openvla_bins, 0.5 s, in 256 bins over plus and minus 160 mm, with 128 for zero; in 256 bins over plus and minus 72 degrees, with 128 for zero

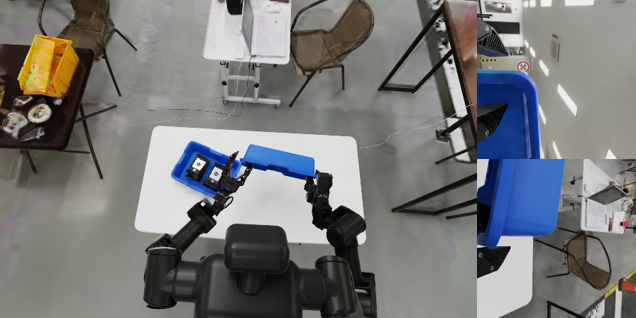R 313 60 1196, 11 -54 83, 99 6 -9, 17. L 26 -13 1202, 46 -88 -11, 88 47 -8, 59. Camera 1507, 1 -37 -93

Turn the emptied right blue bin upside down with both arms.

135 133 132 130 129 129 0 77 176 134 128 128 128 255
